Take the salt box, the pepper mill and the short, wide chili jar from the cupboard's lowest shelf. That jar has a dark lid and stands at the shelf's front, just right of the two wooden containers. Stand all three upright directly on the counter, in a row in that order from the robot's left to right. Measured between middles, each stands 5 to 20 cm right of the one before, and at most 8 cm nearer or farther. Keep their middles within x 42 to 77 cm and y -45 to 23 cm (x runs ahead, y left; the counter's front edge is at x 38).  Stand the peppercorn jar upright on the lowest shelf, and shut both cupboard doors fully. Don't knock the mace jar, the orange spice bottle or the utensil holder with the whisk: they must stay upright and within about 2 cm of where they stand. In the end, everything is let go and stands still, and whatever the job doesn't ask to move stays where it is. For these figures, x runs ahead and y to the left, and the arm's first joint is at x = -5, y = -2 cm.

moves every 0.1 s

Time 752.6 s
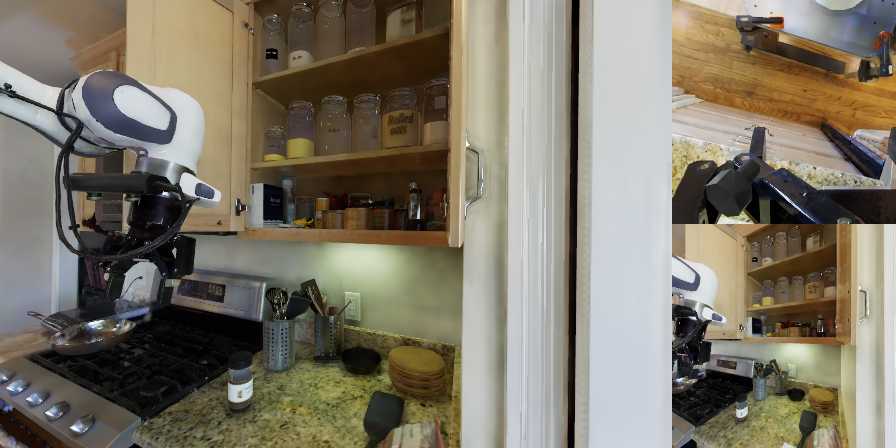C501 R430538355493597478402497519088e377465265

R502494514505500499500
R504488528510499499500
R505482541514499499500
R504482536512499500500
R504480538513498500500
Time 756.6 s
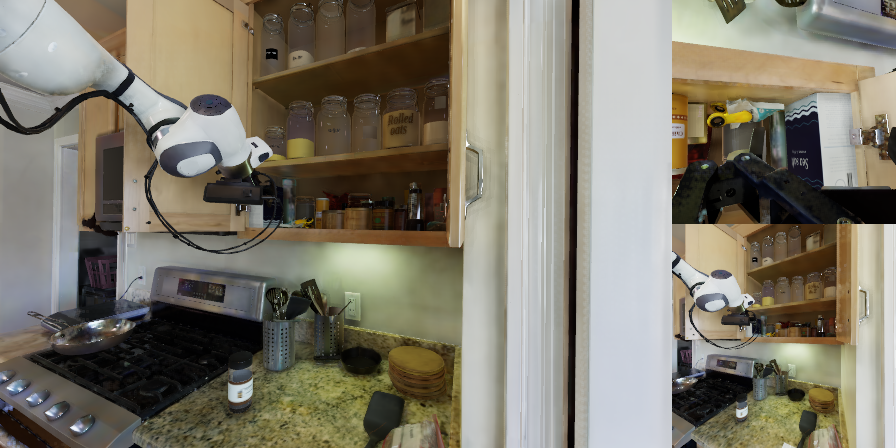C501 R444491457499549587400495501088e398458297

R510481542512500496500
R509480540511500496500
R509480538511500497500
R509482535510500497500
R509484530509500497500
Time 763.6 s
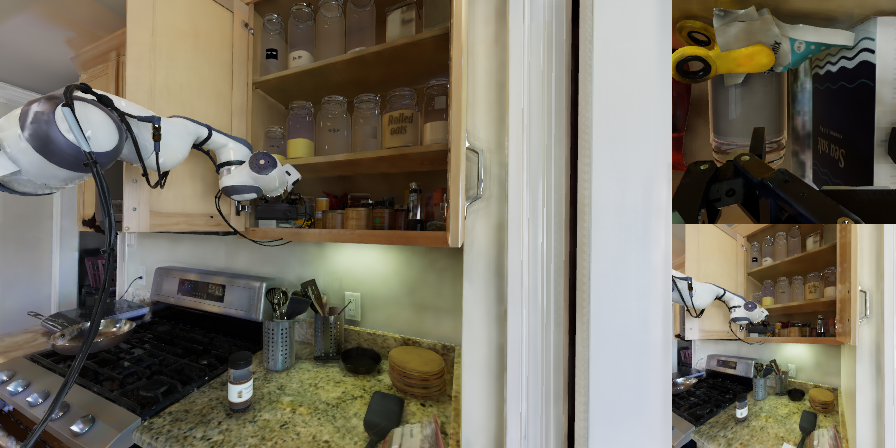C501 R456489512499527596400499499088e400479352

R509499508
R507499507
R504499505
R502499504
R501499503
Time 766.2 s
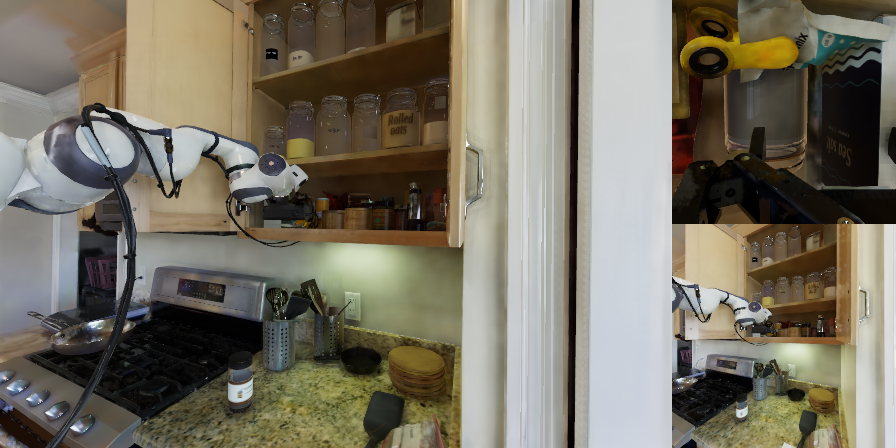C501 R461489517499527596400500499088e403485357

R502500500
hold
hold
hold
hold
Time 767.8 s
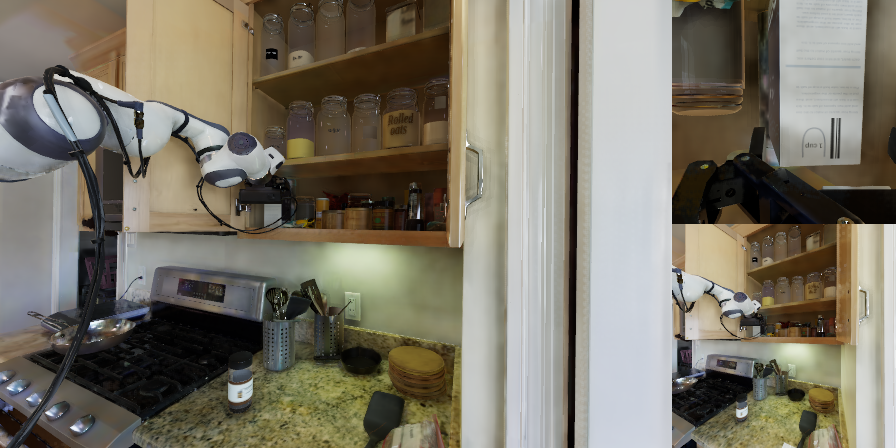C501 R444476511500525597400501499088e396474347

R501508486
R501506486
R500506488
R499508490
R499510494
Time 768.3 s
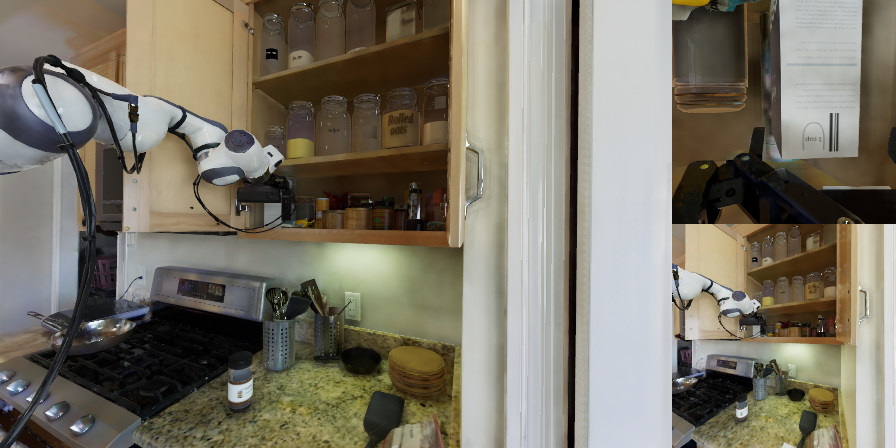C501 R444475507501525597400499501088e395472344

R500510498
R501507500
R502503502
R502500502
R501498502
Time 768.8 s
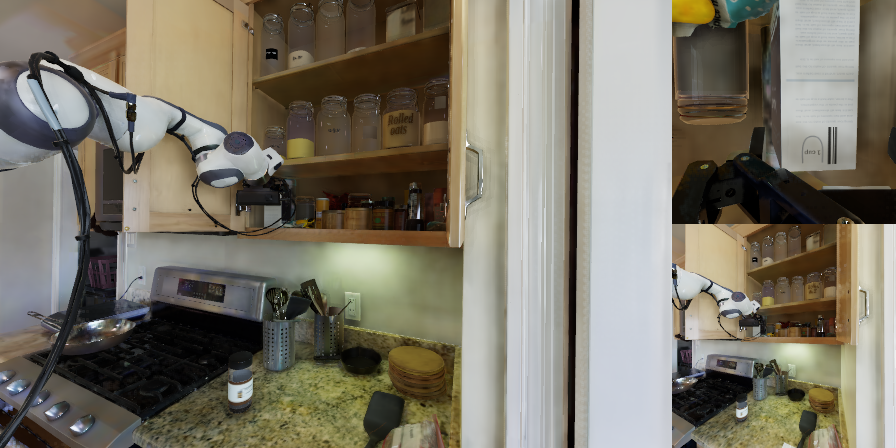C501 R444478506501527596400500501088e395472343

R501498502
R500498502
R500498502
R500494514
R500489527
R500490537
R501494543
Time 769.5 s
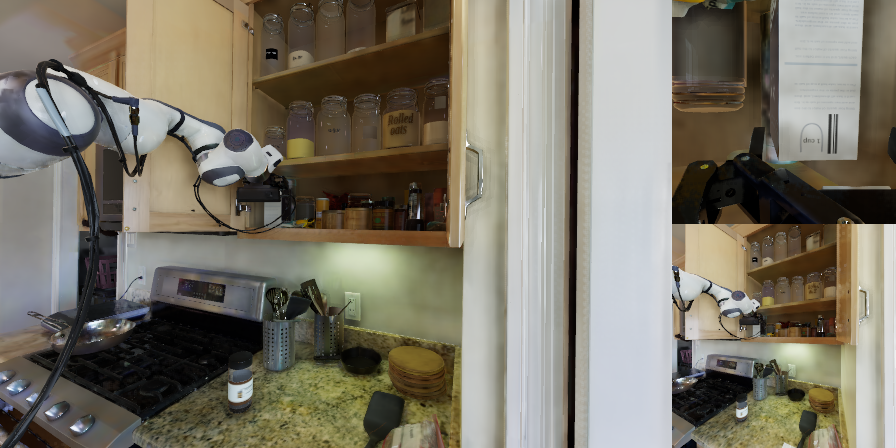C501 R443475509501526597400501501088e395473346

R503500537
R504503535
R504502532
R503500529
R503500526
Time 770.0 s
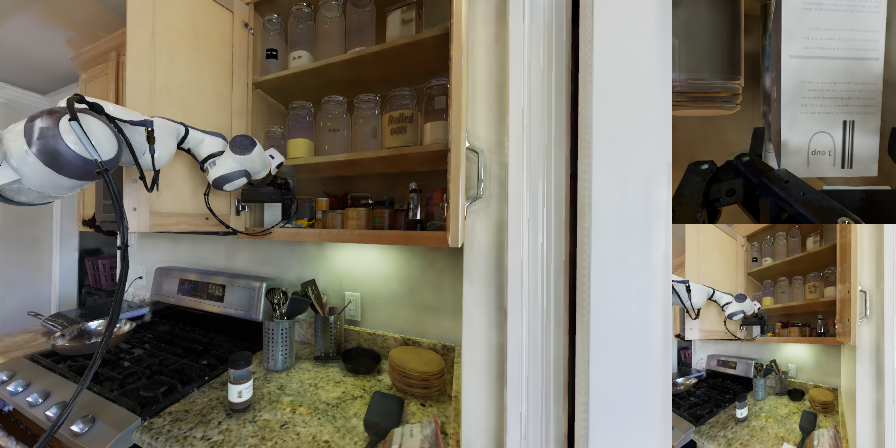C501 R444475519502526597400502502088e396482356

R501501523
R501502521
R501502520
R501502519
R502502518
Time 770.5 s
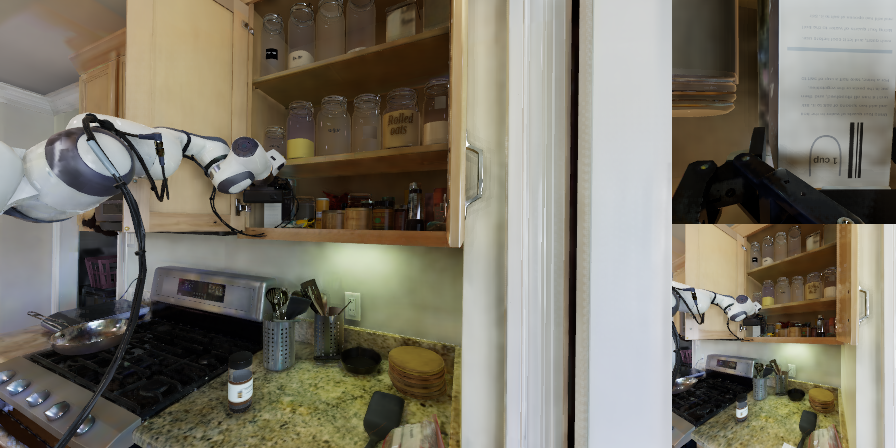C501 R444474524502525597400502502088e398488361

R502503516
R502503513
R501503510
R501503507
R501503506
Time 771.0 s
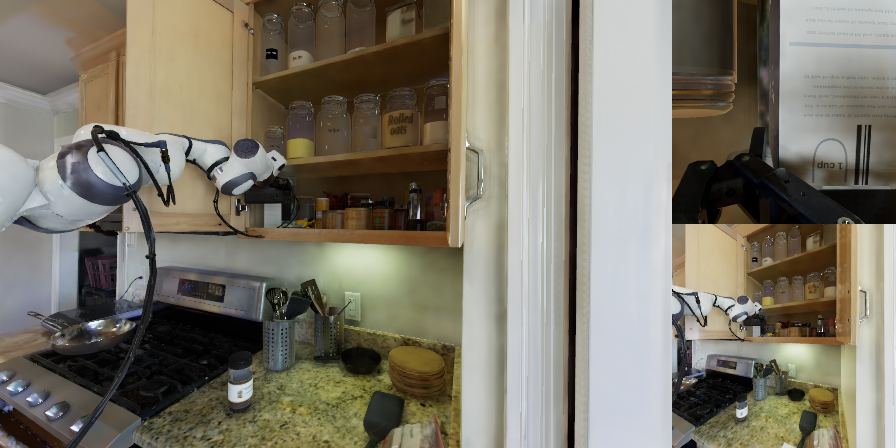C501 R444474526502525597400502502088e399492363

R501504505
R501504505
R502503504
R501501503
R499499502
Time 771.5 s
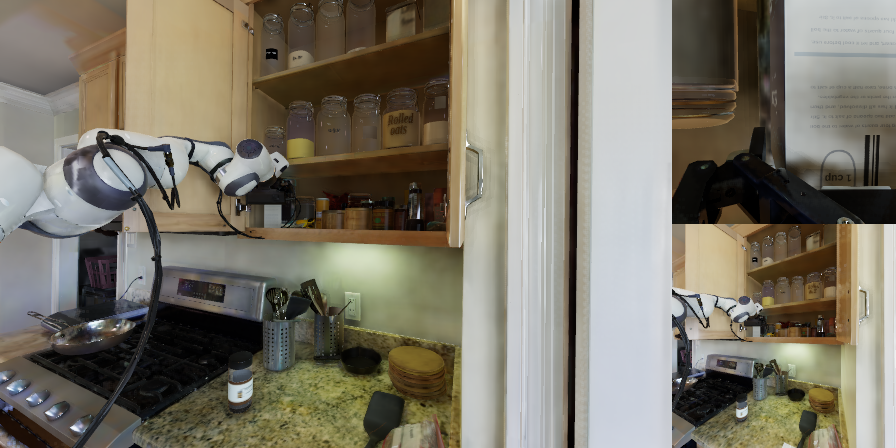C501 R444476527501527596400500501088e401494364

R498498501
R498498500
hold
hold
hold
hold
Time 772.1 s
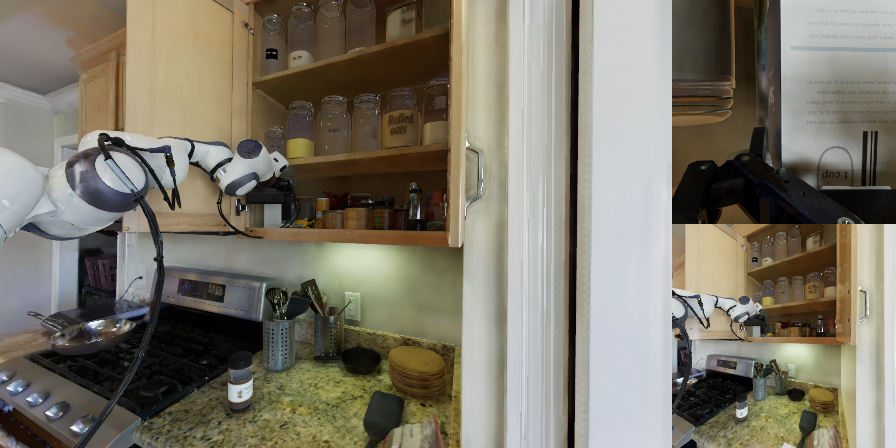C501 R444475528501526597400500501088e401494365

R500500499500500500460
R500500499500500500460
R500500499500500500460
R501501499500500500460
R498501500500500500460
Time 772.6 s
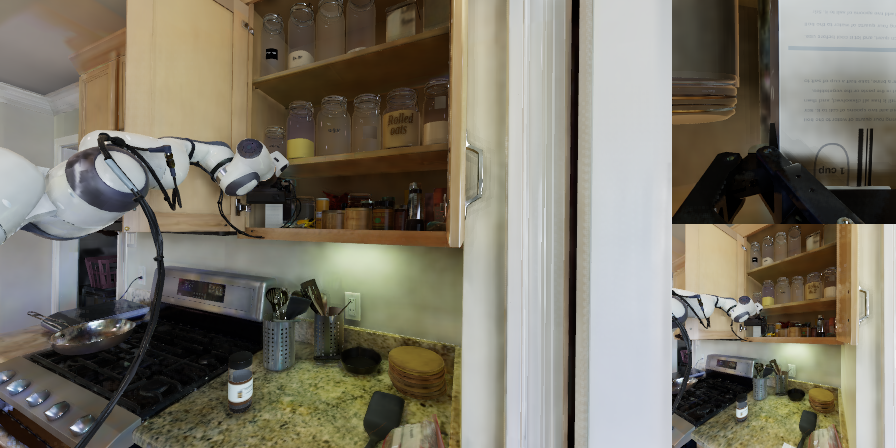C501 R445475527501526597400500501067e401494365

R497501500500500501460
R497501500500500501460
R497501500500500501460
R497501500
R497501500
R497501500
R497501500
R497501500
R497501500
R497501500
R497501500
R498501500
R498501500
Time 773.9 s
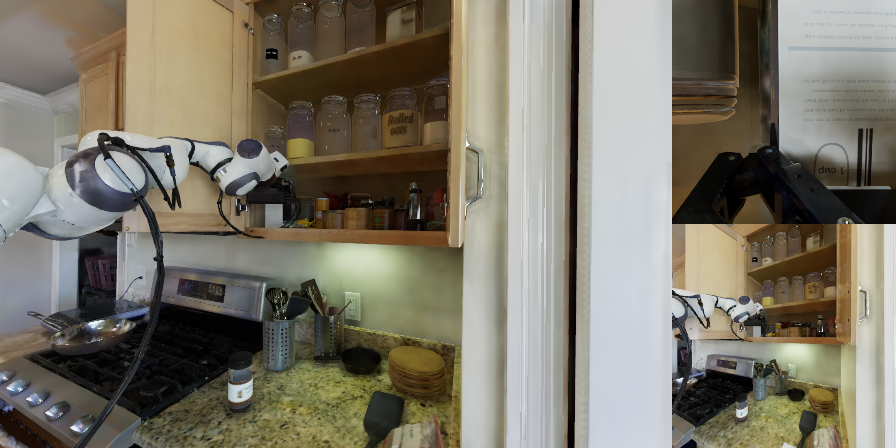C501 R445475527502526597400500502067e401494364

R498501500
R498501500
R496497493
R495493486
R494490477
R494486469
R495481460
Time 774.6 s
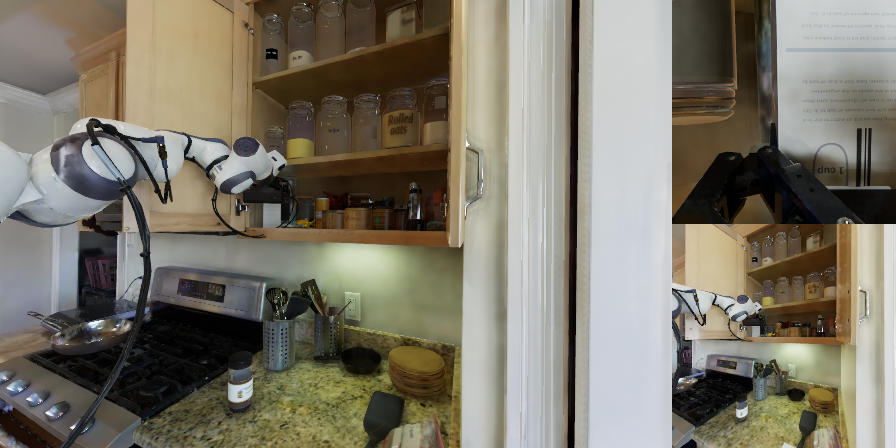C501 R444475525502527596400498503066e399489361

R497476453
R500469447
R503462443502499498490
R506462450503500497490
R510461447504501497490
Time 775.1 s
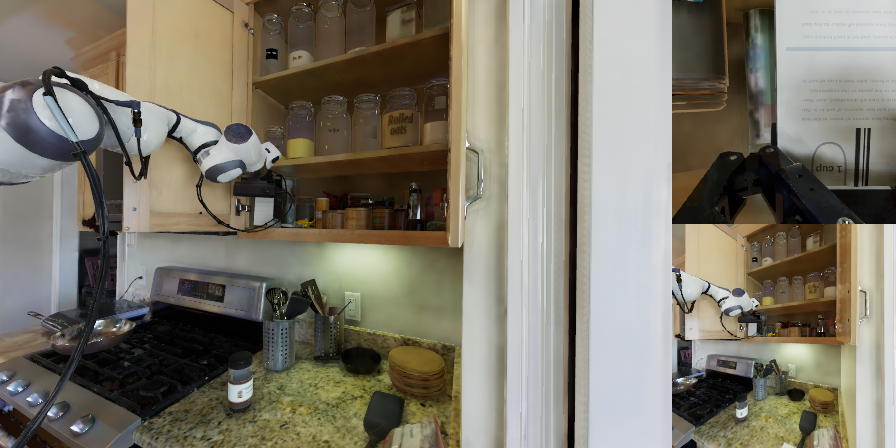C501 R439472511498530595400497499065e395474346

R514461444504502496490
R517462443505502496490
R518463439505502496490
R519465436505502496490
R520467434505503496490
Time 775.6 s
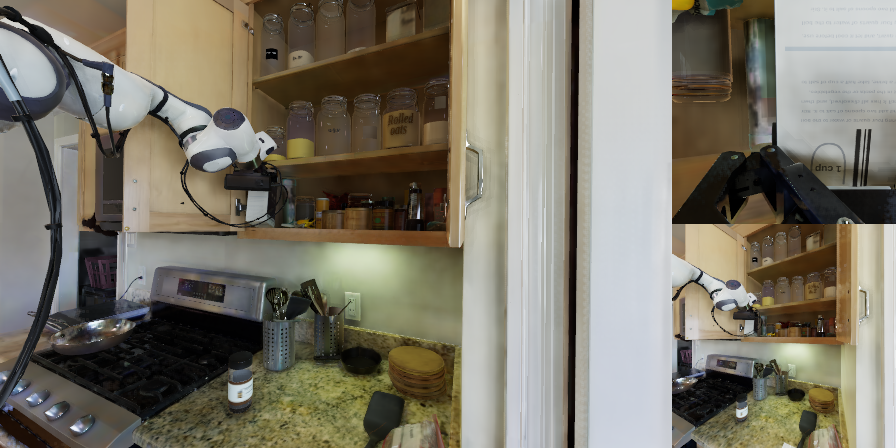C501 R438470495497531595400497498064e395465330

R520468444506503496490
R520469443506503496490
R520470443506503496490
R521470439506503496490
R521470447506503496490
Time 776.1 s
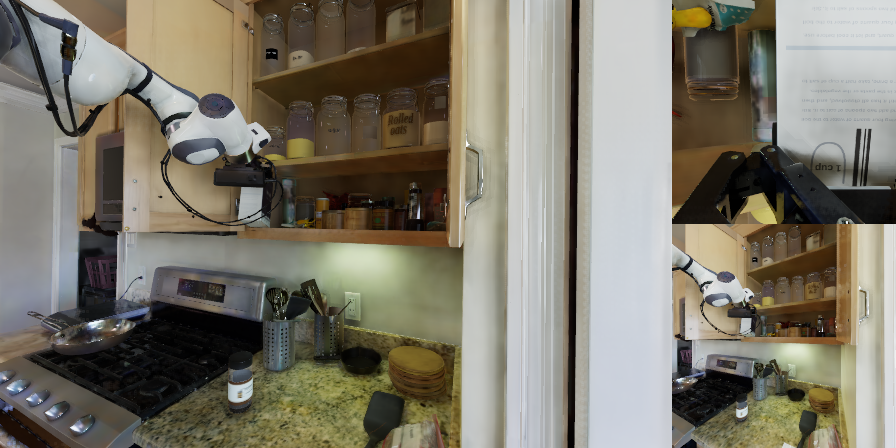C501 R438469479497531595400497498064e397459313

R520474446506502497490
R518479445505502497490
R518483442505501497490
R519480451506502496490
R517484457507500496490
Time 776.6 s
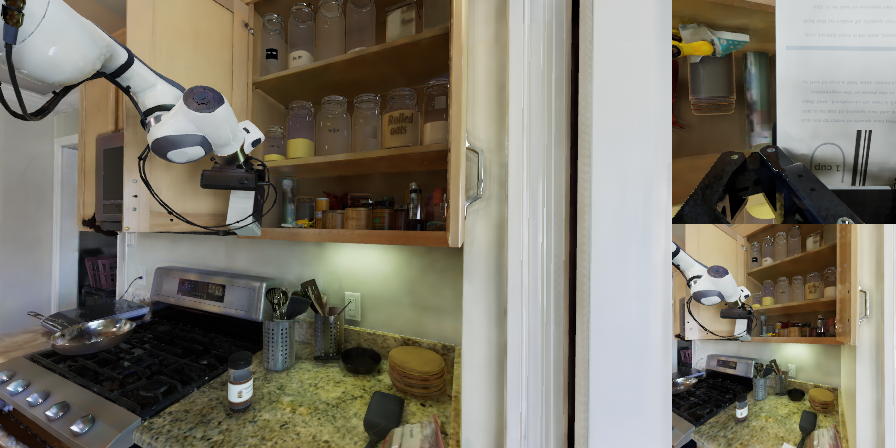C501 R436474465494533594400497495064e400458298

R514489463508499497490
R511495466508497498490
R513490473509499498490
R512493478509498498490
R512494482509497499490
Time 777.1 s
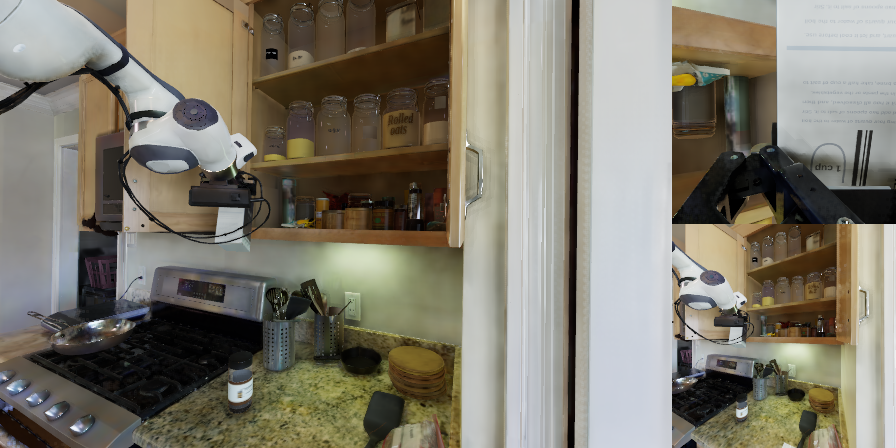C501 R430487454486533593401498486064e404459288

R510498484509496499490
R514492488509497499490
R512493489509497500490
R511493489510496500490
R508496489510494501490
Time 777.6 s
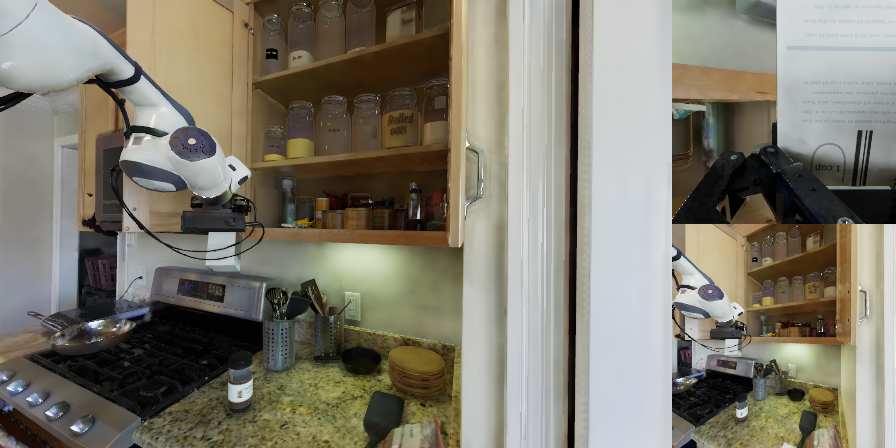C501 R425500450480534592402499479064e408460286

R511489491510495501490
R512490492510495501490
R511490493510495501490
R509494493511494502490
R512488495511496502490
